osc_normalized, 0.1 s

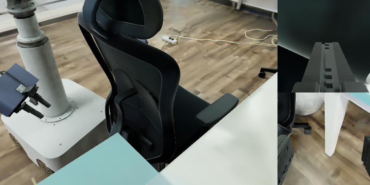R 374 -299 875, 63 34 -70, 48 -88 1, 41. L 286 207 748, 18 -75 -64, -97 -23 0, 0. Camera 906 -510 1353, -46 62 -64, 80 60 0

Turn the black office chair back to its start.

[0.000, 0.000, 0.000, 0.000, 0.000, 0.000, 0.00, -0.043, -0.057, 0.085, -0.029, -0.001, 0.004, 1.00]
